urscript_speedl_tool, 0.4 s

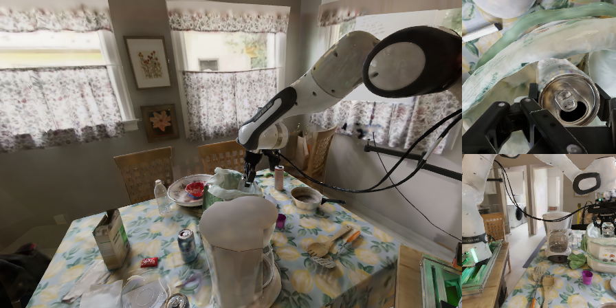R 43 435 760, -24 96 11, 4 12 -99, 57. Camera 663, -2 36 93, 100 7 0

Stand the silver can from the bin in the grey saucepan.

speedl(in_tool([-0.030, -0.011, -0.078, 0.05, -0.11, 0.00]), a=5)
rq_move(92)
